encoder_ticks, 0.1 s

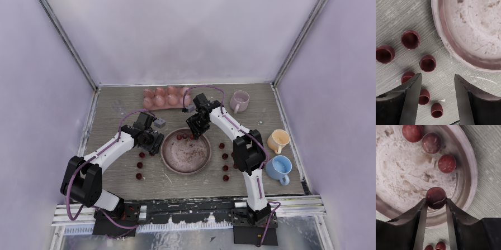R joints 30 127 108 -56 -17 -13, 376 -39 78, 6 38 -92, 71 -67 -23, 28. L joints -21 88 58 -37 8 4, 288 174 88, 31 -26 -91, -46 -88 10, 49. Camera -105 -13 1002, 50 2 -86, 5 -100 0
2386,3493,3276,1407,1855,1905,28,1803,3048,2708,1627,2140,2097,49

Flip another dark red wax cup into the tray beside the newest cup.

2407,3504,3288,1410,1938,1875,23,1800,3114,2773,1551,2086,2059,49
